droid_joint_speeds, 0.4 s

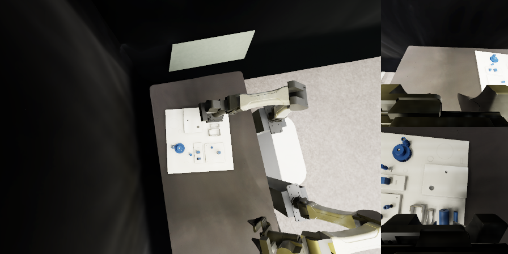R joints -11 99 70 -38 -2 -8, 355 -319 61, 39 -4 -92, -5 -100 2, 44. L joints -1 71 71 -42 0 -1, 332 244 223, 74 -2 -67, -1 -100 2, 73. Camera 520 -124 1058, -2 -16 -99, -98 20 -1

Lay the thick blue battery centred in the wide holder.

[0.00, -0.02, -0.02, 0.02, -0.01, -0.01, 0.41, 0.00, 0.00, 0.00, 0.00, 0.00, 0.00, 0.02]
